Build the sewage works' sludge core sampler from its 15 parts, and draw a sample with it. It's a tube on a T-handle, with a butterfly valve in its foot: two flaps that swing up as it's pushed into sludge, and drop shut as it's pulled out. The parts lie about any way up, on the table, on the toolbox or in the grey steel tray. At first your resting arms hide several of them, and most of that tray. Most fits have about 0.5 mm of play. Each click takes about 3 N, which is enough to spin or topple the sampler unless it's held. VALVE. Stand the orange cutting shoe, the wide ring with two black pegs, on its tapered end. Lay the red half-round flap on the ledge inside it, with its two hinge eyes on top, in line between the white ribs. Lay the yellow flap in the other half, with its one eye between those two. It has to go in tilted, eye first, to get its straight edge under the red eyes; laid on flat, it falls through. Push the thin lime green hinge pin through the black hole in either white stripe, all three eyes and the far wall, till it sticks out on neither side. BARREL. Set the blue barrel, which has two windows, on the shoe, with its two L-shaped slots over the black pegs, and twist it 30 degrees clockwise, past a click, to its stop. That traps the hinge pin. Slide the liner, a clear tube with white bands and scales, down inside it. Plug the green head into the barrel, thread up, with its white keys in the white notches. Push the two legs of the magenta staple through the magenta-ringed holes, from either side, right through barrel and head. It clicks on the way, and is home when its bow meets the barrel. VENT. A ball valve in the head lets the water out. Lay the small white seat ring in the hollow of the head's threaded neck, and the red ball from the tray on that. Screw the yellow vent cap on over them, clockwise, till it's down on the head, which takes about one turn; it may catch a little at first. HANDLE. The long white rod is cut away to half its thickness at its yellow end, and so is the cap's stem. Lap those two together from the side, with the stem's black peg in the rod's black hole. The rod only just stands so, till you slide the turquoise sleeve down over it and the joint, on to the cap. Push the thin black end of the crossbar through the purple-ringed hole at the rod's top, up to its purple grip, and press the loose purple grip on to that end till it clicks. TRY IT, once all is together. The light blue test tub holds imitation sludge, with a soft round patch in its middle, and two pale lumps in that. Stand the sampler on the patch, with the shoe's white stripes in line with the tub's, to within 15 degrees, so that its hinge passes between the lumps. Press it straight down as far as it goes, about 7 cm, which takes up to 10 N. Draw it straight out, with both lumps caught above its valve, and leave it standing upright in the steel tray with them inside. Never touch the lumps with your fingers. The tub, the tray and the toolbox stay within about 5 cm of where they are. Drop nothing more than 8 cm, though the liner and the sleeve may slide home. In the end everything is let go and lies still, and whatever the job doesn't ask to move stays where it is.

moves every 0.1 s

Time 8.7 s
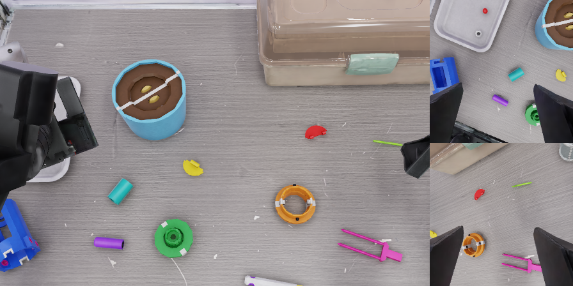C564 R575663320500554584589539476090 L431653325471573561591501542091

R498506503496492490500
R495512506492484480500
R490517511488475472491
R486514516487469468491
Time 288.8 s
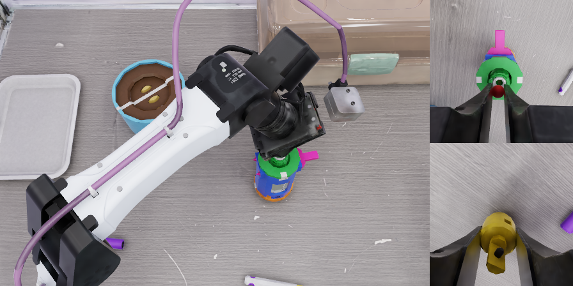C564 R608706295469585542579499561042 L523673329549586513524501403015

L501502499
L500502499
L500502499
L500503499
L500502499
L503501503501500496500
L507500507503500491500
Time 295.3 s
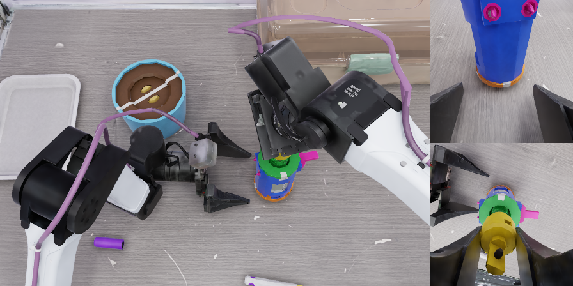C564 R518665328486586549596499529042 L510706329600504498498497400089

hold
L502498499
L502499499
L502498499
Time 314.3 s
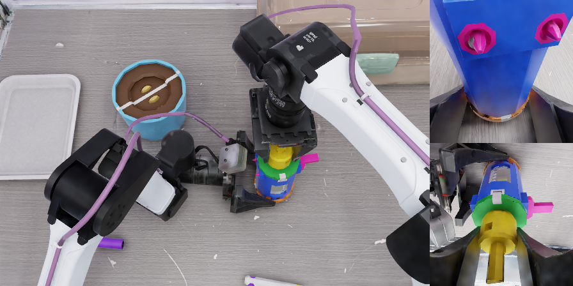C564 R518676326498599511600501505042 L523709327600503494494497400076

R503506503500543498490
R502506503500544498490
R502506503500545498490
R502505503500550498490
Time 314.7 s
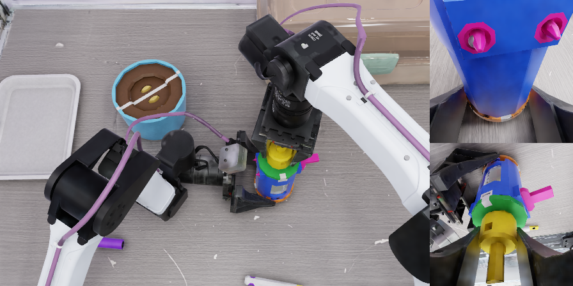C564 R518676327503600509594500467042 L523709327600503494494497400076

R502505503500554498490
R503505503500561498490
R503504502500566498490
R503504501500567498490
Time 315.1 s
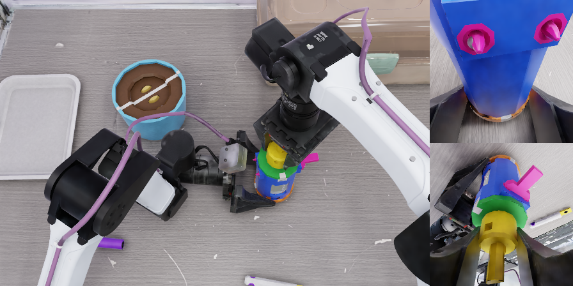C564 R518676328508600506566499424042 L523709327600503494494497400076

R504504500500566499490
R503503499500552499490
R503503498499539499490
R503502498499524498490
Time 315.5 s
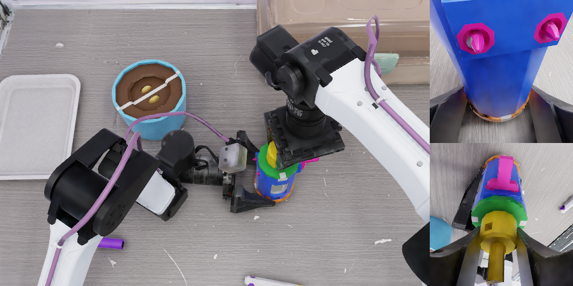C564 R519677329510599502525499403042 L523709327600503494494497400076

R503502498499515498490
R503502498500509498490
R503502498500505498490
R502502498500504498490
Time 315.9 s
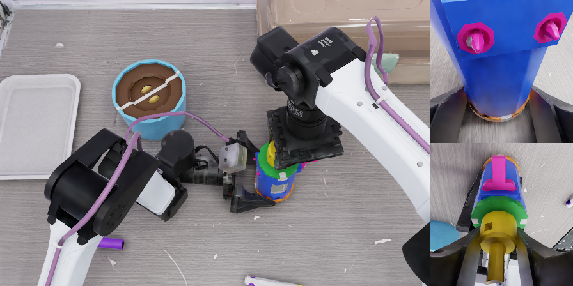C564 R519677329510599501517499401042 L523709327600503494494497400076

R502502498500503498490
R502502498
R502502498
R502502499
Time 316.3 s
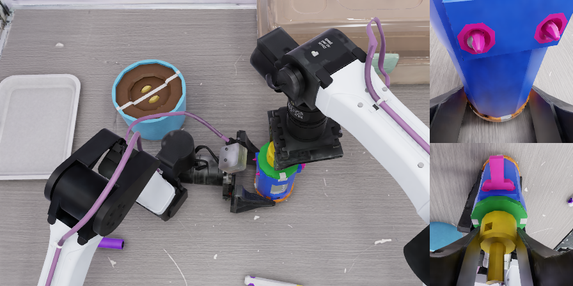C564 R519677329510599501514499401042 L523709327600503494494497400076

R501502499
R501502500
R501502500
R501502500
R501502500
R501502500
R501502500
hold
R501502500
R501502500
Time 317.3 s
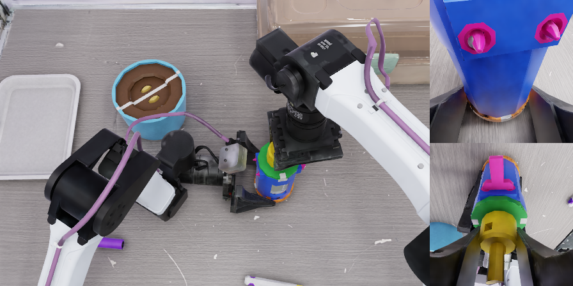C564 R519677328511599501514500401042 L523709327600503494495497400076

R501501500500499499524
R501501500500499499524
R501501501500499500521
R501498503
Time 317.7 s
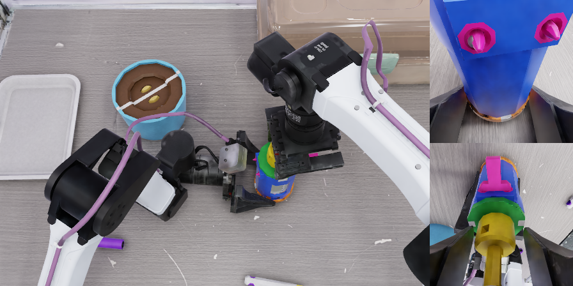C564 R519678328512599501515499401065 L523709327600503495495497400076

R501498503
R501498502
R502498502
R502497501500483500500
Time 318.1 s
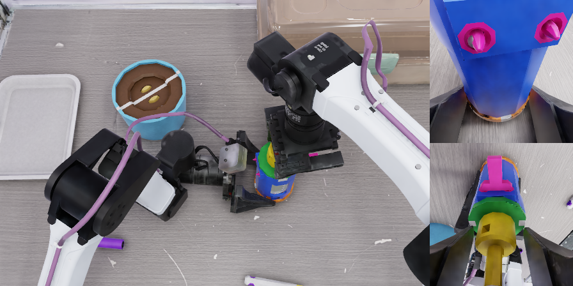C564 R519678328511599501517499401065 L523709327600503495495497400076

R502497500499466500500
R501496501500445500500
R501496503500431500500
R500496503501423501500
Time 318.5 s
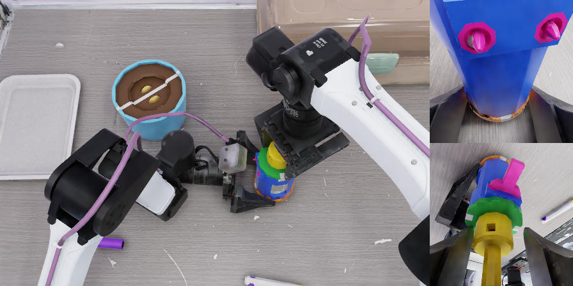C564 R519678326510599504560497420065 L523709327600503495495497400076

R500496505501420501500
R500496505502420501500
R497496506502419502500
R495496505502419503500
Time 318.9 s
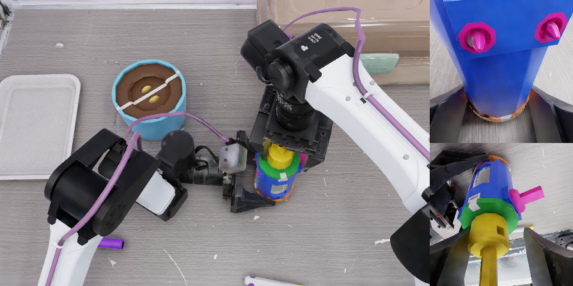C564 R521678326506599509598496480065 L523709327600503495495497400076

R492496504501418503500
R490496502500418504500
R489496502500418504500
R488496502500422505500
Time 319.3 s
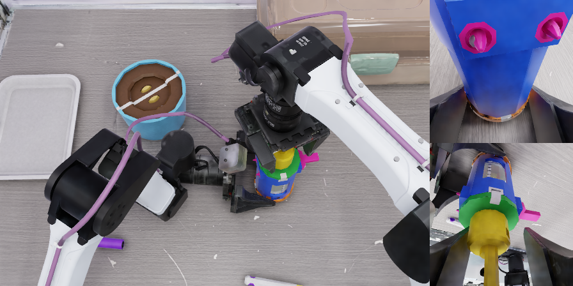C564 R523678325500600508585496553065 L523709327600503495495497400076

R487495502500425505500
R485495501500443506500
R485494500500460506500
R486494499500476506500
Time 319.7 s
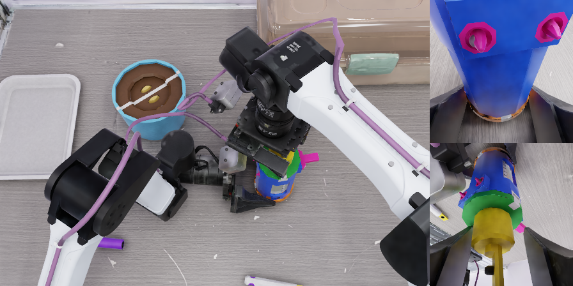C564 R523678326496600505547497588065 L523709327600503495495497400076

R487494499500487506500
R488494498500493506500
R487494498500496506500
R487495497500497506465
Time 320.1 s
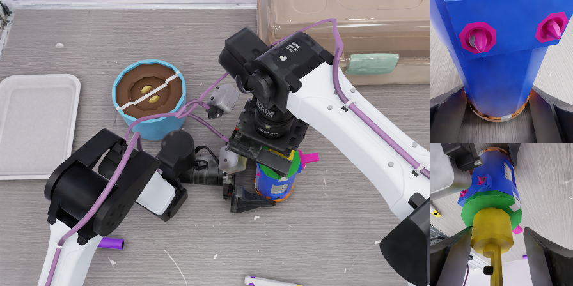C564 R523678326496600505540498591060 L523709327600503495495497400076

R487494497500498506465
R488495498500498505474
R492495502501499504487
R492495501501500504487
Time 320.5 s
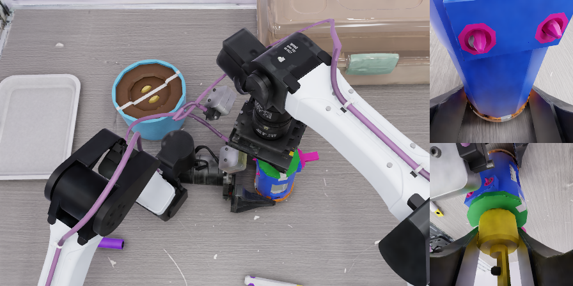C564 R522678325494600503539499592043 L523709328600503495495497400076

R492495501501500504487
R492495501501500504490
R493496501501500504490
R493496501501500504490
